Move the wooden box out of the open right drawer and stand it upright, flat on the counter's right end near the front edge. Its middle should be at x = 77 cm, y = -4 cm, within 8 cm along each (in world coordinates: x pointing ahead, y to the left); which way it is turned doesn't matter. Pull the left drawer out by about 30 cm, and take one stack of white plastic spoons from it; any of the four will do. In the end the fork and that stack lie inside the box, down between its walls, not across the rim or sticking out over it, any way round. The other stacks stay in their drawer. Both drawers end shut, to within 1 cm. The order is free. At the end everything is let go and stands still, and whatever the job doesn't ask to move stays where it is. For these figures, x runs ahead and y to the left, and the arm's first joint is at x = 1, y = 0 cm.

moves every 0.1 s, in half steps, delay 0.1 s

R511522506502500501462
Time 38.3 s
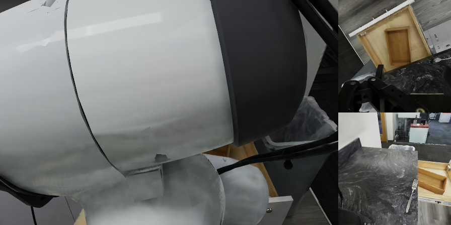C539 R498581404521598500410519539087e490524285

R524544512501498503462
R547588523503496503464
R568622532505494506474
R583648537506492506483
R591660537506492506493
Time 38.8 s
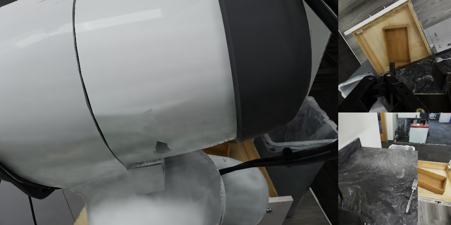C539 R504593407518598502409516538053e491523287

R595662537507492504500
R595662537505492504500
R595660538505492504500
R592662540505490504500
R592662542505490506500
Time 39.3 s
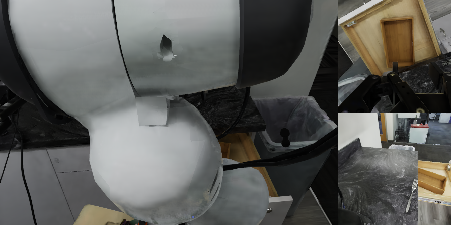C539 R522626415514599507407511535049e496518302

R591664544505490506500
R593666544505492506500
R592668546505492506500
R592670546505490506500
R593672551504490508500
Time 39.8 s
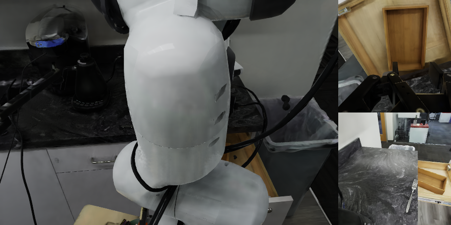C539 R536653421510599512405506532049e506516327

R594672555504490508500
R594674559505490506500
R586676554505492506500
R575678549505492506500
R556674541503494503500
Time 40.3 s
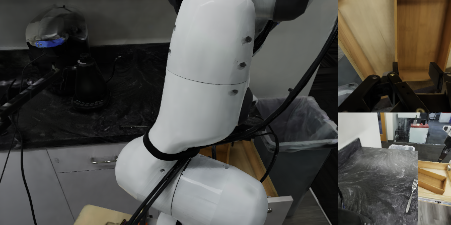C539 R552686427505599515404501527049e526530361

R544666535504494501500
R529640528
R520614523
R515570519
R513536519
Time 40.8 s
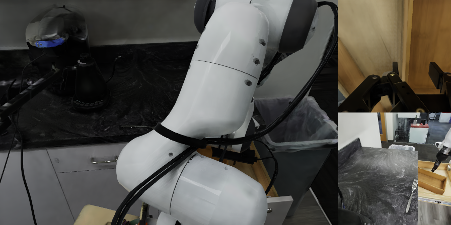C539 R556711430503599516404499527049e538548377

R512510516
R511498512
R510494507
R509496505
R508496502
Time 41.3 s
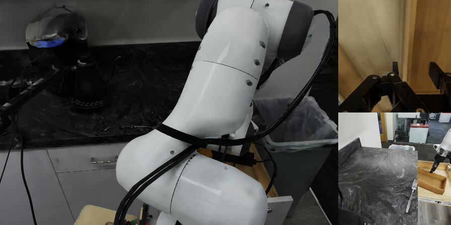C539 R556713431503599516403499526049e539552380

R504498501
hold
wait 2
R500516500
R500534500
R500552500
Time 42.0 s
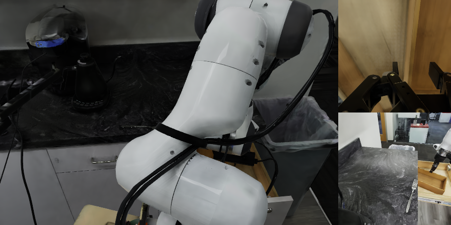C539 R557713432504599517403500525049e538553380

R499566502
R501568504
R501564504
R503546505
R502528507
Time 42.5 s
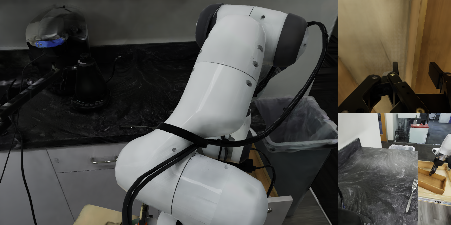C539 R557722431504599516403500524049e540560384

R502516507
R503508505
R501506503500502500460
R499506502500502500460
R500506500500502500460
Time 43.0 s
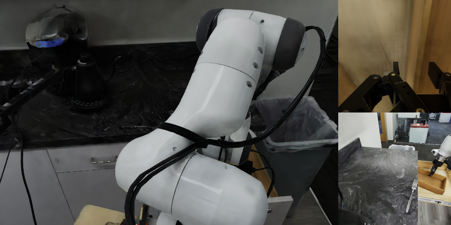C539 R557724432504599517403500524038e540562385

R500506500500502500462
R500504500500502500471
R500502500500502500480
R500500500500502500489
R499500502500502500491
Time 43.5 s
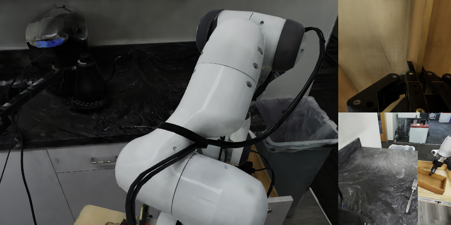C539 R557724432504599517403500524008e540563385

R500500500500502500491
R500500500500502500491
hold
hold
hold
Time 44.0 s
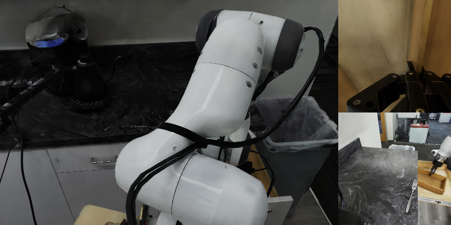C539 R557724432504599517403500525008e540563385

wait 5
R502488494500484500491
R502478486500466500491
R507470471500444500491
R513462452499430502491
R513442452499446502491
R507422458499466504491
R498400474499480502491
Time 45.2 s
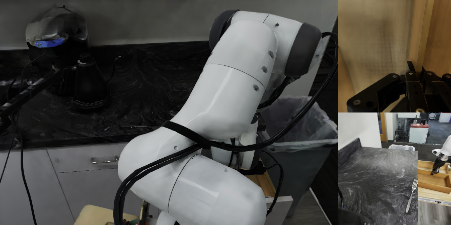C539 R560723428500598518400501498008e547561381

R488384486497486501491
R485358489496490501491
R486338485496490501491
R490322478496492499491
R497314470496492499491
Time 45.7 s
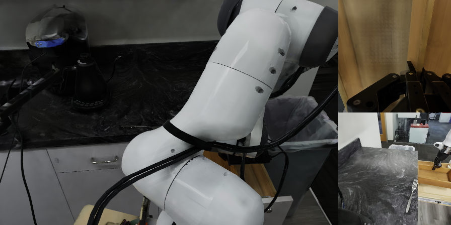C539 R559705430497598519400498494008e547546368

R502316467495492496491
R505324470495492494491
R511354487494494494491
R512382502494494492491
R518422537494492494491
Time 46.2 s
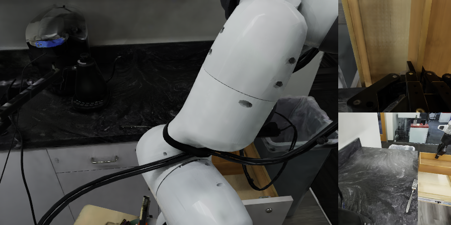C539 R560678432496598519400497494008e543531351

R524450569494492494491
R538472613495494496491
R547488649497496497491
R552502672
R556512681
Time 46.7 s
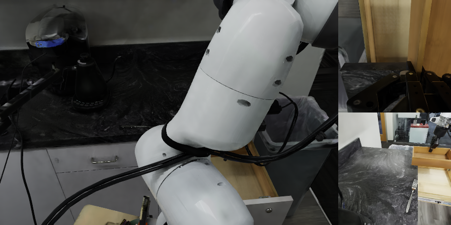C539 R563671448498598518400499492008e542532354

R561518685
R565518686
R567516685
R567514685
R562522660
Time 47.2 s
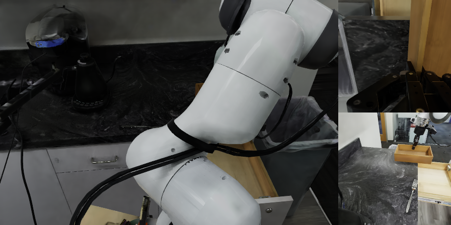C539 R571675483496598518400498491008e548552372

R557528638
R548542595
R543550564
R537546535497496495491
R532536519497496495491
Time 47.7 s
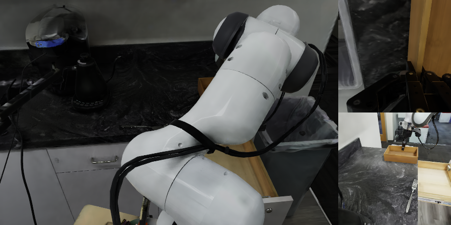C539 R574683500496598518400498493008e549569383

R529514509497496495491
R526500504495496494491
R521500498495494494491
R520500496495494494491
R521500494495494494491
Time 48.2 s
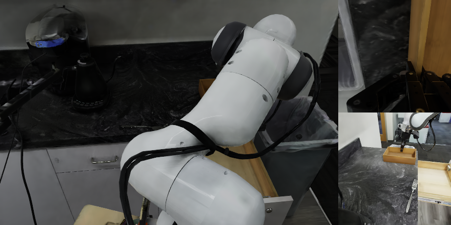C539 R576686502496598519400498493008e549575385

R521500494495494494491
R519500493495496494491
R514500494
R510500495
R506500495
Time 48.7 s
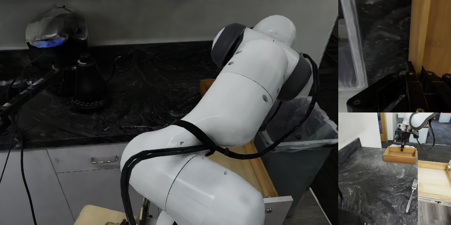C539 R578686502498599517400500491008e549576386

R504500495
R501500496
hold
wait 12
R501498498500500500523
R501498498500500500523
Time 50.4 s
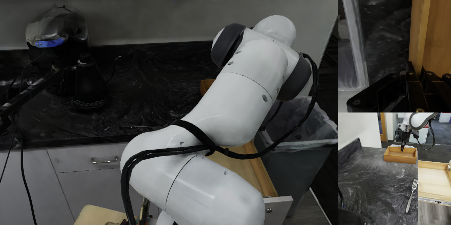C539 R578686502499599517400500491008e549576386

R501498498500500500523
R495494503501500503515
R490466505501498503506
R489440507
R491408501499500502500
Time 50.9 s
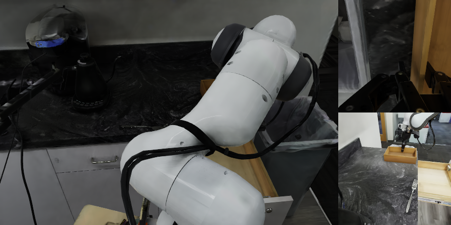C539 R579685501500599516400501491032e548574385

R491386495
R490400472497500503500
R487422448496500505500
R485460401496502507500
R484486365495502509500
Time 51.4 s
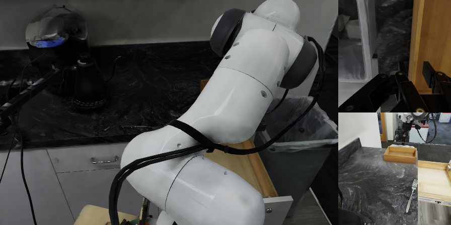C539 R580670498502599513401503490032e548563381

R482502331498502508500
R480506313498502506500
R473508301
R468508297499500504500
R465510300
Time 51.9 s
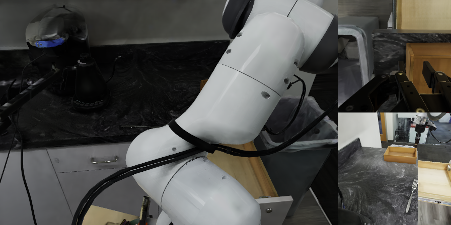C539 R581675466500600508400500491032e549547367

R466512304499500502500
R468516311
R470518318502500501500
R473520321503500499500
R478522325503500499500
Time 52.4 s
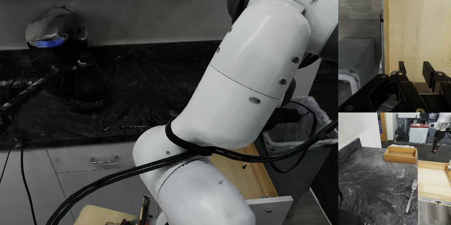C539 R578682432498600503400498491032e548536355

R482522326501498496500
R485522329
R488522333502498494500
R489522335502498494500
R491524357
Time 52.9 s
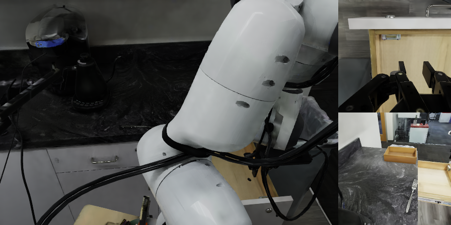C539 R575692392498600498400498492032e546531347

R493526376504496495500
R494540418506496495500
R496556453506496495500
R497584495509496499500
R500610521509498499500
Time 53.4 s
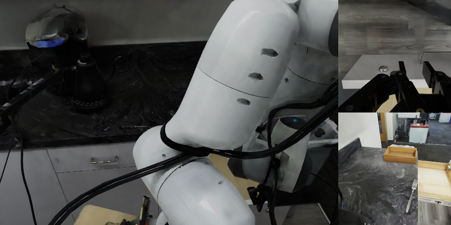C539 R573699371499600498400499492032e549532347

R503612537508498501500
R509606545509500499500
R513582552507500498500
R515556557507502498500
R514534561507502498500
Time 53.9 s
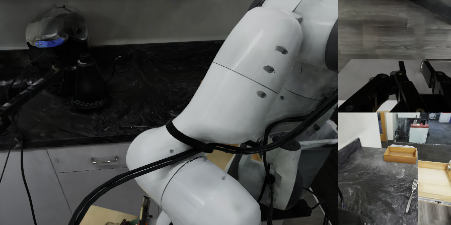C539 R571715373498600499401498489032e556546360

R513520565508504496500
R509514566509504497500
R504512566509504499500
R498512585513504500500
R498512600515504500500
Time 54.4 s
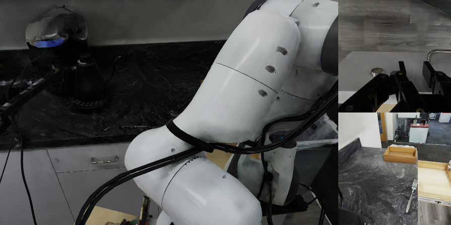C539 R572716379499600501401499489032e556549364

R494514630520504502500
R493514661525502502500
R490514692530502503500
R488514708533502502500
R486514716539502504500
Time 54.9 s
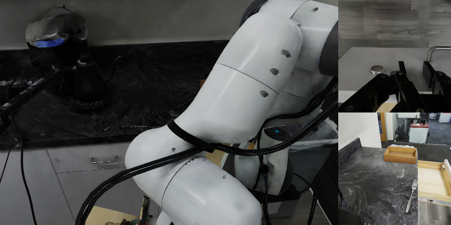C539 R570717394499600508401499489032e556551366

R486516716544504506500
R487516714549504505500
R488516710553506506500
R489516706552506508500
R487516706552506508500
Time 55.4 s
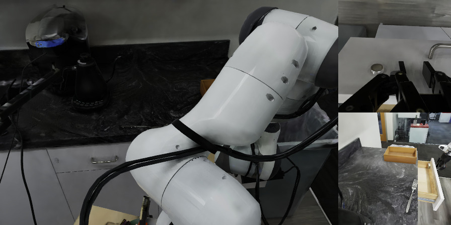C539 R567718425497596528401500488032e559560370

R490514698548506507500
R490510690548506507500
R492506663537506508500
R496504639527506507500
R499500615520506504500
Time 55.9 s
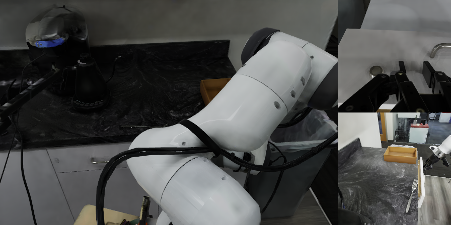C539 R565720451495588547401500488032e562573374

R500498599515506505500
R501498576511506504500
R502498559508506502500
R502498547508506502500
R502498540505506504500
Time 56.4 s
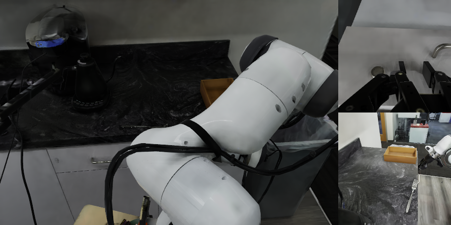C539 R564720460494586551401501488032e563578375

R502498539505506504500
R501496536505506504500
R499496535506506502500
R501496530506504502500
R502496520e503508499
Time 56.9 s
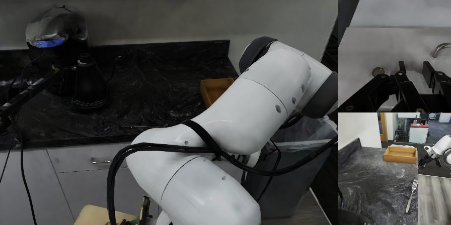C539 R564720464494585553401499490032e563579376

R503496509
R503494505
R501494504
R501494504
R495484482497496497500
R488474458491492495500
R475460421480488491500
